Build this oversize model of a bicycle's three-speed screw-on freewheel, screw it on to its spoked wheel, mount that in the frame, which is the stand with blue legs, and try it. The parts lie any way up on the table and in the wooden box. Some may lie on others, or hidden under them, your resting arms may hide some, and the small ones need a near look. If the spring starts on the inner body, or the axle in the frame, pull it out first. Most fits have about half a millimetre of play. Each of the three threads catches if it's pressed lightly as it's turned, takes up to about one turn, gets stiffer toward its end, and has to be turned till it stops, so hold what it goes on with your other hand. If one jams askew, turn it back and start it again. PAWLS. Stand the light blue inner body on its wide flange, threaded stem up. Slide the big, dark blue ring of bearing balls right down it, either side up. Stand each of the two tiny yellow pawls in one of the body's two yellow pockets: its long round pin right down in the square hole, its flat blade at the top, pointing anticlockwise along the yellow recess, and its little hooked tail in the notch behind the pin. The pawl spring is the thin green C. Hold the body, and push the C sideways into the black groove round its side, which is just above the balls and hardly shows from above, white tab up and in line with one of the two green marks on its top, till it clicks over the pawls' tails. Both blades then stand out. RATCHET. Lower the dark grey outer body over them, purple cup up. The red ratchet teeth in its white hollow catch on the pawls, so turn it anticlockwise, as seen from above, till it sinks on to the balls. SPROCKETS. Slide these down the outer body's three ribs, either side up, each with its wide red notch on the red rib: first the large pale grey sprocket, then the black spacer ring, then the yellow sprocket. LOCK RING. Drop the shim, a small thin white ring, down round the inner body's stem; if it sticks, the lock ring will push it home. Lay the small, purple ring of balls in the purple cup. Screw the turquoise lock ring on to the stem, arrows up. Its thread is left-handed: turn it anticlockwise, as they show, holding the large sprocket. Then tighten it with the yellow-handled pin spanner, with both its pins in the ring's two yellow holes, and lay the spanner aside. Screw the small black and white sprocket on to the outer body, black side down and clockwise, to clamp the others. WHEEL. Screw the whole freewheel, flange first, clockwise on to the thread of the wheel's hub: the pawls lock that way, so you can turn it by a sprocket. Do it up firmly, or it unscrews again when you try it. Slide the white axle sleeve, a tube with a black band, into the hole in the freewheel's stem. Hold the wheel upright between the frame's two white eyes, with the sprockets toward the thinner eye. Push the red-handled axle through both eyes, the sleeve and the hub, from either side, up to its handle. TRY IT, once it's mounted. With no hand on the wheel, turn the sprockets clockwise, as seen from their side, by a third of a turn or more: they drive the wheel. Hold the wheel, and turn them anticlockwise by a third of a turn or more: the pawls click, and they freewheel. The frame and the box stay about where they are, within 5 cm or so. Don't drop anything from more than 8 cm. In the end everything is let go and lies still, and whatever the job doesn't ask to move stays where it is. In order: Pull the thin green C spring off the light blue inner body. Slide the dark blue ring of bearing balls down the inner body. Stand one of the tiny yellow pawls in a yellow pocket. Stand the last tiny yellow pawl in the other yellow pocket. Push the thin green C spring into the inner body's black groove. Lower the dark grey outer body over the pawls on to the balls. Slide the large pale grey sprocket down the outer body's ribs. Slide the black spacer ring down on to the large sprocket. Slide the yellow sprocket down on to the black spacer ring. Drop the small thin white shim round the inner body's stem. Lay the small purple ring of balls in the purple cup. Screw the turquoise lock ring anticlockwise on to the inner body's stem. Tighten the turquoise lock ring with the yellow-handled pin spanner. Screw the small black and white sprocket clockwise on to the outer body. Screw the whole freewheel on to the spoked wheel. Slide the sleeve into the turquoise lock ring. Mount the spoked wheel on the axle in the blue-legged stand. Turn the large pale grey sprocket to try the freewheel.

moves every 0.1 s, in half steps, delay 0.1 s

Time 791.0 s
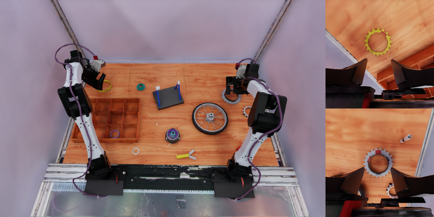C559 R602722410496579561600500507087 L397721423525589537582501442081

R493502500 L509508505504506489500
R494500499 L508508507504506489500
R496502498 L506510508505506491500
R496502498 L505514509505506491500
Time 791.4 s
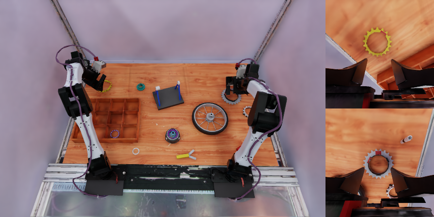C559 R602722411495578562600501507087 L397723423526590536581500441081

L503514510505504491500
L505508509505504491500
L506504508505504491500
L509498508507504490500
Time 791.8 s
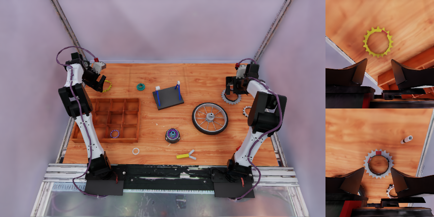C559 R602722411495578562600501507087 L396725423526590536581500441081

L510496507508504491500
L510496507507504490500
L509496505505504491500
L509488508507504492500
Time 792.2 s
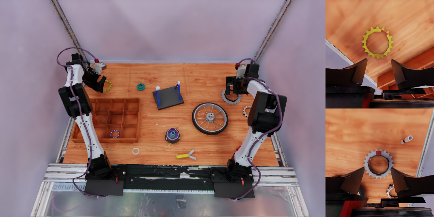C559 R602722411495578562600501507087 L397727423527589536581499441081

L506488508506504495500
L503488508
L502490506
L500492503
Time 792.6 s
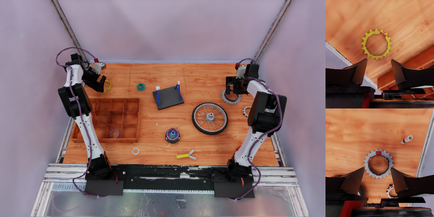C559 R602722411495578562600501507087 L398726424531588537580497439081

L497492502
L497492502
L497492502
L497492502
L498494501
L497496500
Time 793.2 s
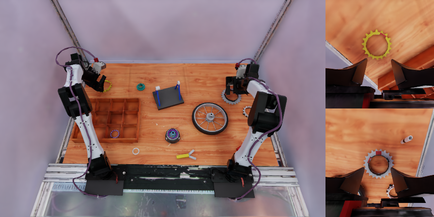C559 R602722411495578562600501507087 L398726424531587538579498439081

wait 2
R501504502
R502506506
R502508509
R503508513
R504506515
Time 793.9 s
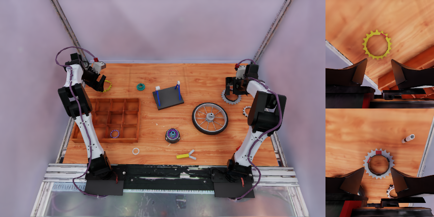C559 R602724410494579561600501507087 L397725424531587538579498439081

R504504515
R505500516507500500500
R505500516509500498500
R505504516509500498500
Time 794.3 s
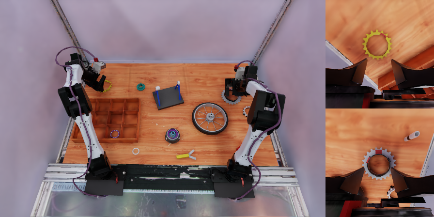C559 R601726410494580559600502507087 L397725424531587538579498439081

R503508513506500498500
R503512513
R503512513506500498500
R504510512506500498500
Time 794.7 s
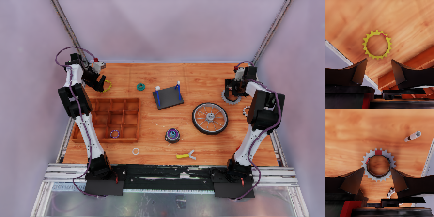C559 R602728411494580560600502507087 L397725424531587538579498439081

R504504512506500498500
R505498514506500498500
R504494515507500500500
R503494513506500498500
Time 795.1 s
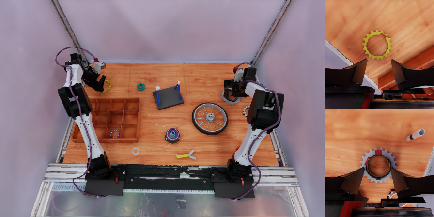C559 R602730411494580560600502507087 L397725424531587538579498439081

R503494513506500498500
R501496512
R503496510
R503498508
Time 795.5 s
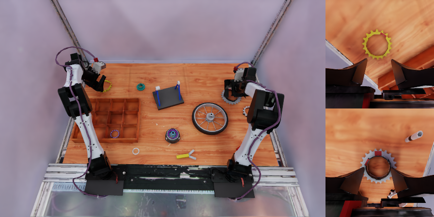C559 R602730411495579561600501507087 L397725424531587538579498439081

R502498503
hold
hold
R502500499500500500460
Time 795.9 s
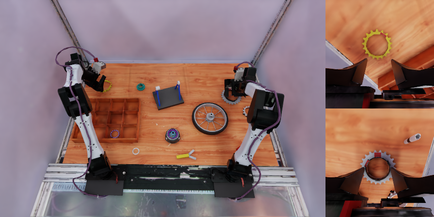C559 R602729412495578562600501507087 L397725424531587537579498439081

R502500499500500500460
R500500500500500500460
R499500498500500500460
R499500498500500500460
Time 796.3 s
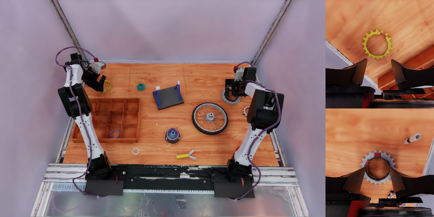C559 R602729412495578562600501507080 L397725424531587537579498439081

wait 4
R493472500
R484444499500502500490
R457444500500508500490
R427446503500510500490
R413448511503512500490
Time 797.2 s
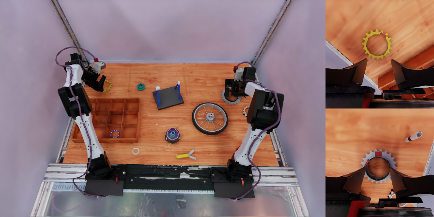C559 R600729411496580560600501506080 L397725424531587537579498439081

R407456511506514501490
R415464507504520499490
R424468506504522499490
R426468506506522498490
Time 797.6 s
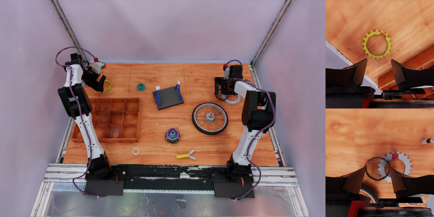C559 R585727413498580560600501503080 L397725424531587537579498439081

R436470506507520500490
R449472506507518500490
R459472506507516500490
R468474507506514498490
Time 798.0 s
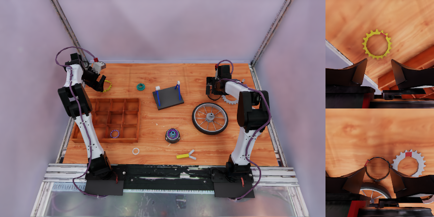C559 R574727413502580560600501497080 L397725424531587537579498439081

R477482510506512498490
R485488509506510498490
R490494510504508499490
R493500510504506499490
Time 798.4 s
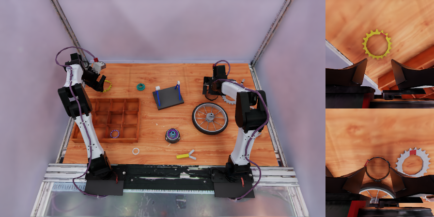C559 R571727413504580560600500492080 L397725424531587537579498439081

R490506510
R489512509
R489512506
R490508503
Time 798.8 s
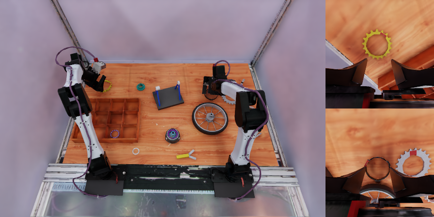C559 R571728414505579561600501491080 L397725424531587538579498439081

R492502503
R494498505
R494500505
R494500502
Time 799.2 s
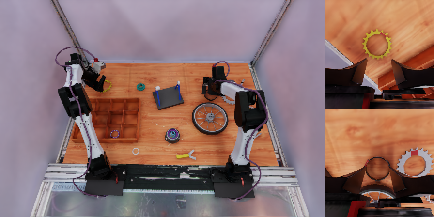C559 R571729414505579561600501491080 L397725424531587538579498439081

R495500504
R497500502
hold
hold
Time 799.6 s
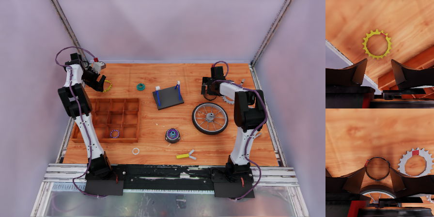C559 R570729414506579561600500491080 L397725424531587538579498439081

R500496503
R500496503
R500496503
R500496503
R500496503
R500496503
R500496503
R500496503
R500496503
hold
R500496503
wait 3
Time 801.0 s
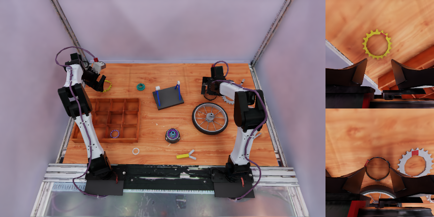C559 R570729414506579562600500490080 L397725424531587538579498439081

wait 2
R499506498
R499512498
R499518498
R499520498
R500518497
R499516496
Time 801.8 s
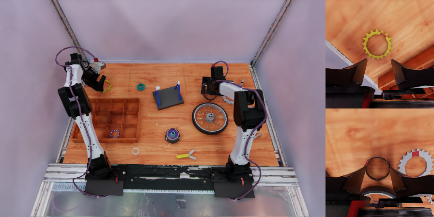C559 R570729415506578562600500490080 L397725424531587538579498439081

R501512494
R500512493
R500514493
R501514492
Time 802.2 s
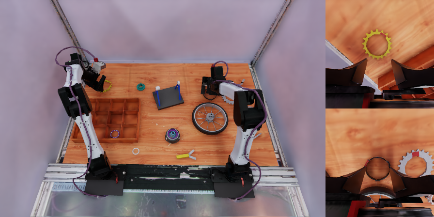C559 R570729415506578562600500490080 L397725424531587538579498439081

R501514492
R500510493
R500504497
R500504497
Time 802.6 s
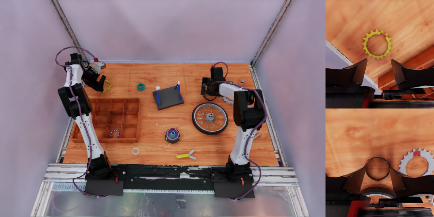C559 R570730415506578562600500490080 L397725424531587538579498439081

R500504497
R500504497
R500504497
R499504496
R499504496
R499504496
R499504496
R499504496
R499504496
R499504496
R499504496
R499502496
R500502497
R500504497
R500502497
R500502497499500498514
R500502497499500498509
R500502497499500498508
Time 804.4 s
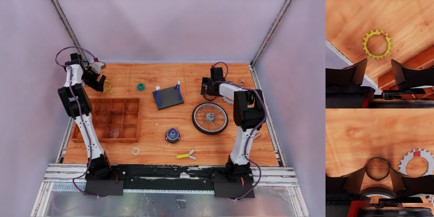C559 R570731414506578562600500490083 L397725424531587538579498439081

R500496503
R499492506
R499492506
R499492506
R507462502500500500500
R514432499498500501500
R542428486490500500500
